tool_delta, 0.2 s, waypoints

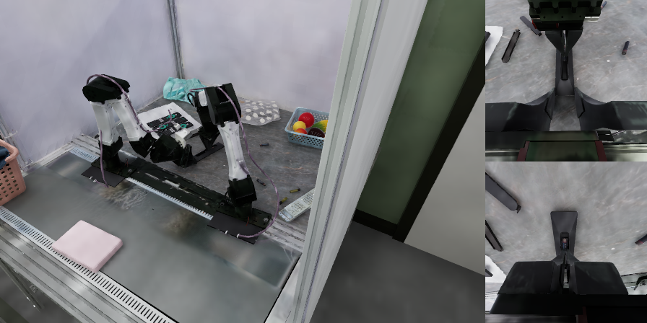R -152 873 1166, 17 97 15, 69 -1 -72, 0. L -225 883 1095, 67 38 64, 69 0 -72, 44. Camera 902, 0 64 77, 100 0 0

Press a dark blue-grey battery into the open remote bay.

R517505474511504490500 L500501500500499500456
